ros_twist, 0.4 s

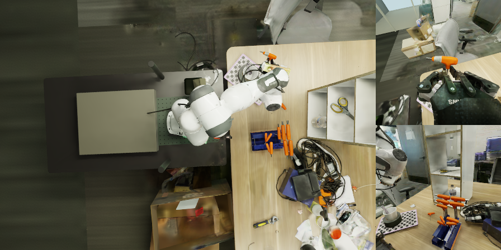R 440 338 305, 8 79 -60, 97 -20 -12, 15. Camera 44 -2 1996, -4 -1 -100, 100 -1 -4

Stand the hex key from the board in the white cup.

twist: {linear: {x: -0.070, y: 0.008, z: -0.045}, angular: {x: 0.40, y: -0.08, z: 0.22}}
gripper: {position: 0.000}
